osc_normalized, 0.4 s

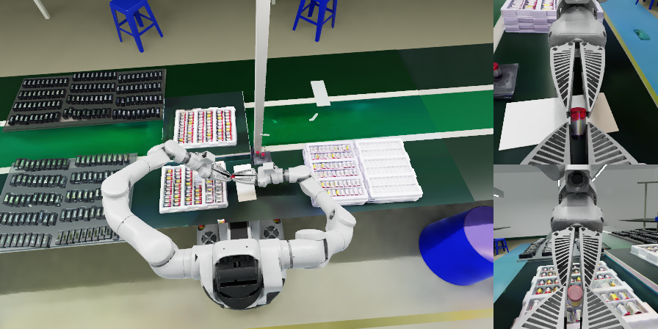R 478 -3 113, 11 99 -12, 99 -12 -7, 17. L 482 34 106, -13 -73 -67, -99 12 7, 17. Camera -183 -22 1393, 49 -3 -87, -8 -100 -1

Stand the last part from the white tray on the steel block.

[0.000, 0.001, 0.002, 0.000, 0.000, 0.000, 0.78, -0.007, -0.006, 0.000, 0.000, 0.000, 0.000, 0.47]
